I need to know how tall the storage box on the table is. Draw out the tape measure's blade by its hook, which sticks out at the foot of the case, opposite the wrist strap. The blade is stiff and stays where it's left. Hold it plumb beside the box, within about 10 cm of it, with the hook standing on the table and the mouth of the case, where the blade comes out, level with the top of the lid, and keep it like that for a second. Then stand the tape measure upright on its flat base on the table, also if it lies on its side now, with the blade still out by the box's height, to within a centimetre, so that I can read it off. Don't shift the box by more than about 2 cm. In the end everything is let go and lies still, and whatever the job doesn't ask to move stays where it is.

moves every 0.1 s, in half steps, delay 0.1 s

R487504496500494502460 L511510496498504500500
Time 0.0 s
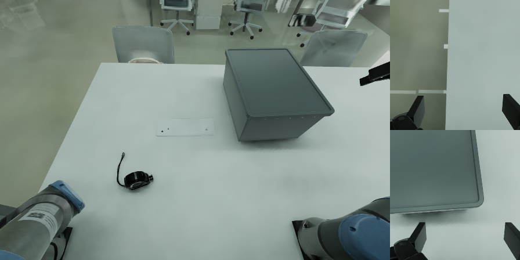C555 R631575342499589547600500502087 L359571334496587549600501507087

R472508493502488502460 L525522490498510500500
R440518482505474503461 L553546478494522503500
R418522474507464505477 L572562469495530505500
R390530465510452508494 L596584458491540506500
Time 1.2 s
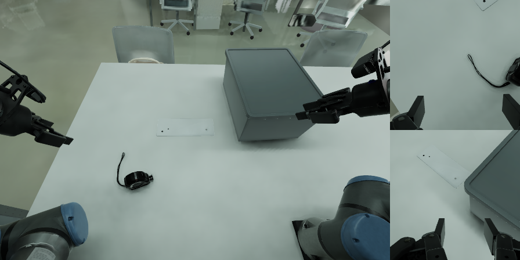C555 R577590325450578539566505575047 L406613314515594530581506442087

R366540457512442508500 L613602451489548506500
R381536460511448506500 L615602449489548506500
R396532466509454506500 L613602449489548506500
R428522474505468503500 L601594453491542506500
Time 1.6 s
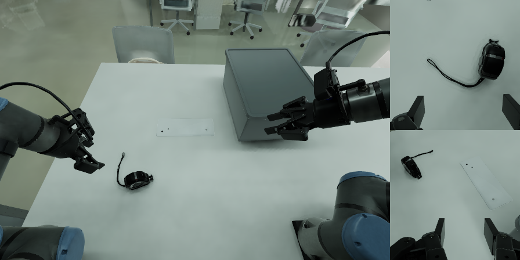C555 R554597317435572524536501593047 L427632305519596518559504420087

R448518483503476504500 L588584460491538506500
R476508492502490502500 L562558473492526503500
R489504498 L543542480494520503500
L519518491498508500500
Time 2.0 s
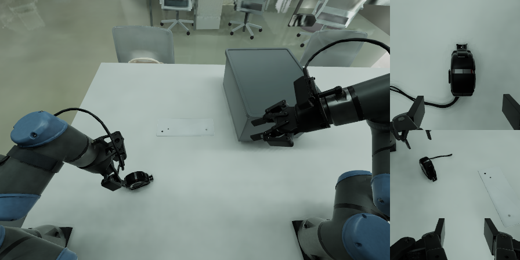C555 R545599314431571516523500597047 L442646298519598509540500408087

L509508494
hold
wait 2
L500510502
L503518504
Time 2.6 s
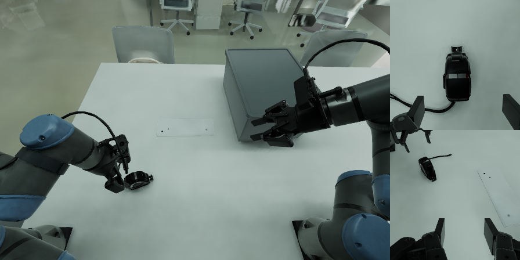C555 R545599314431571516523499597047 L444648297519598508538500407087

L505540507
L508552509
L510568510498498502500
L510570508
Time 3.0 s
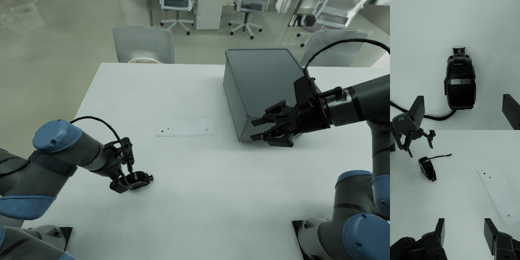C555 R545599314431571516523500597047 L445655299520598508538500407087

L511566506
L509558505
L509544503500500500483
L504536501500500500483
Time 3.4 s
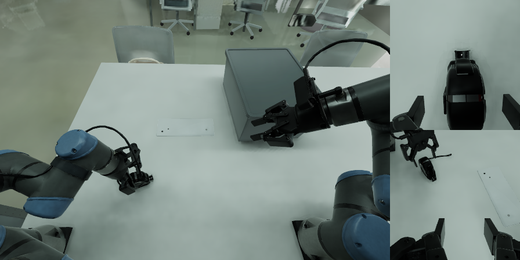C555 R545599314431571516523500597047 L447666300519598508539500408087

L504522501500500500484
L502514502
L502506500500500500460
L500502500500500500460
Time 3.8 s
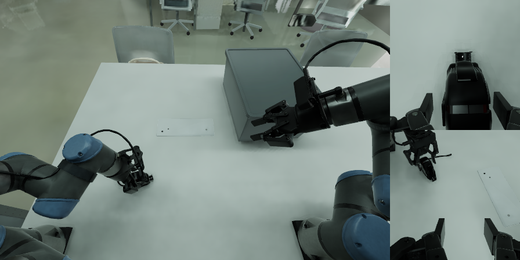C555 R545599314431571516523500597047 L447670300519598508539500408070

L500500498500500500460
L498500500500500500472
L498500500500500500481
L500500500500500500481
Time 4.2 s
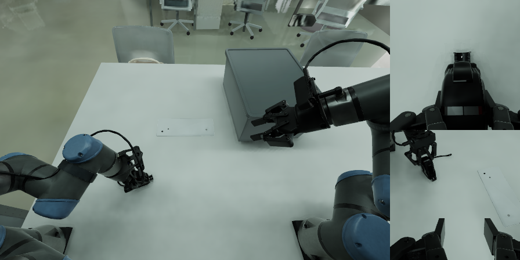C555 R545599314431571516523500597047 L447670300519598508539500408045

L500500500500500500481
hold
L500494500504500501490
L500488502507500503490
L509478503522502508490
L515474505533502512490
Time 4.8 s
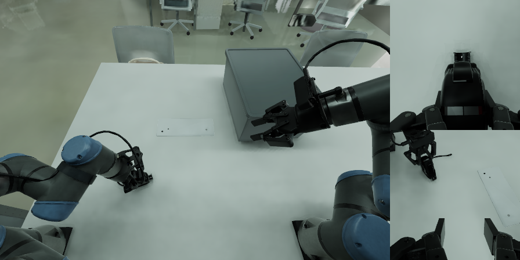C555 R545599314431571516523500597047 L447669300517598511538504408045

L528470507550506518490
L534470510558508520490
L545472510569512522490
L547472512573512523490
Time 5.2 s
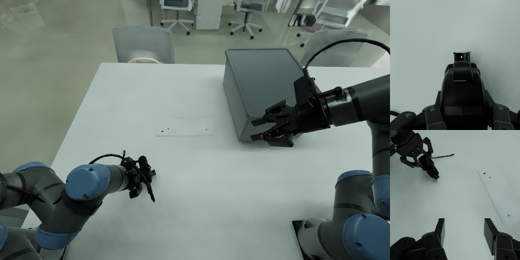C555 R545599314431571516523500597047 L452664302508591542532537413045

L549474512573512523490
L551470511573512523490
L561460511566514519490
L571450512560516518490
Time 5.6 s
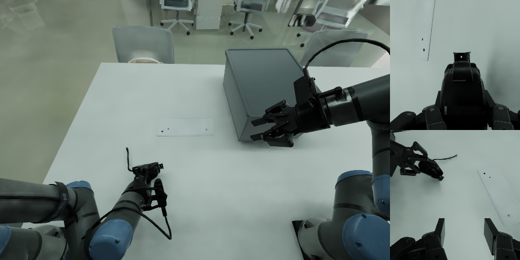C555 R545599314431571516523500597047 L461658304501562578518577439045

L588432515548520510490
L596422515542522507490
L607408518535526502490
L611406517533526500490
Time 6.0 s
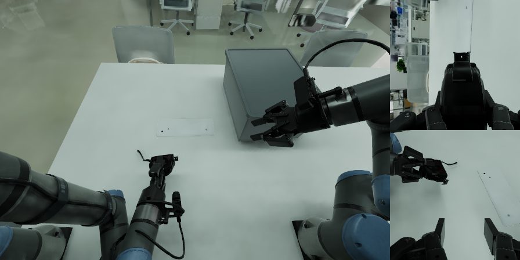C555 R545599314431571516523500597047 L478645307509535593506593464045

L613402516533528500490
L613404516533528500490
L613404516533526500490
L615402516531526501490
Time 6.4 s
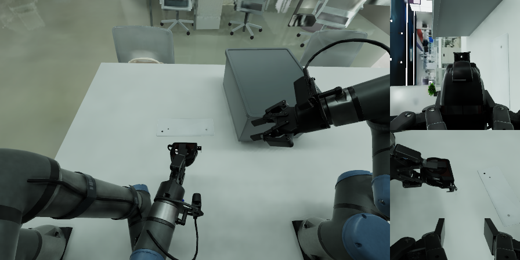C555 R545599314431571516523500597047 L498627311526515595501599484045

L600412515528524499490
L588422513524522500490
L561448510518516499490
L546462506512510500490
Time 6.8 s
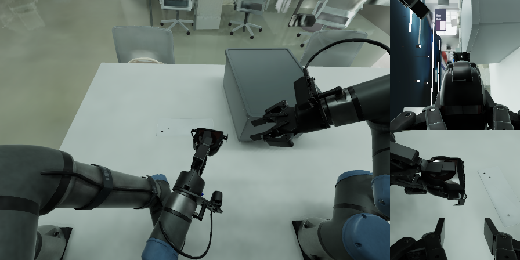C555 R545599314431571516523500597047 L516611313540499592501600501045

L521484502506504501490
L511492502
hold
hold
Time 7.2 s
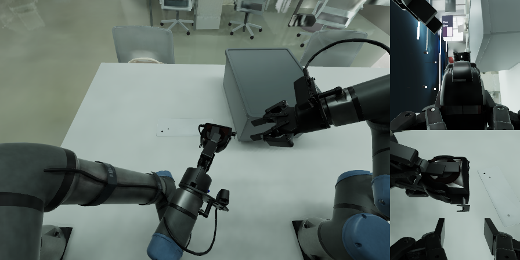C555 R545599314431571516523500597047 L520608314542495591500600505045

hold
hold
hold
hold
